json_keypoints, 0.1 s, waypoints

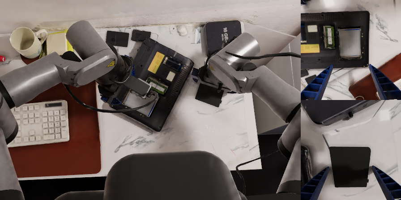R 376 -222 12, 0 0 -100, -38 -93 0, 95. L 363 57 116, -13 -19 -97, -86 50 2, 79. Camera 117 -7 1188, 19 -1 -98, -5 -100 0
{"right": {"points": [376.8, -222.1, 132.2, 398.4, -168.4, 12.3, 354.6, -275.2, 12.2]}, "left": {"points": [378.6, 79.7, 232.7, 320.3, 81.7, 116.7, 406.1, 31.7, 115.2]}}

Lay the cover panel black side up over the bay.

{"right": {"points": [375.3, -221.8, 132.2, 393.7, -176.0, 12.4, 356.7, -266.6, 12.0]}, "left": {"points": [378.0, 79.6, 233.3, 320.1, 81.2, 117.0, 407.2, 32.1, 115.9]}}
